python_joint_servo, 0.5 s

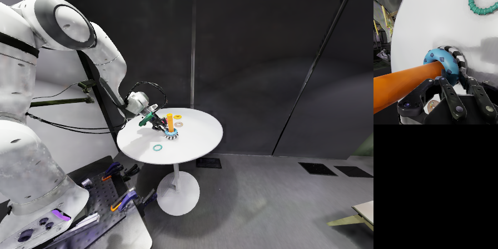R joints 18 26 6 -124 -73 137 46, 565 133 54, 41 -50 -76, -49 58 -65, 28. Camera 192 -485 498, 61 63 -49, 72 -70 -1
arm.servo_j([0.309, 0.460, 0.112, -2.161, -1.268, 2.386, 0.797])
arm.gripper.move(0.028)

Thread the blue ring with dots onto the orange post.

arm.servo_j([0.335, 0.460, 0.089, -2.161, -1.280, 2.393, 0.812])
arm.gripper.move(0.043)
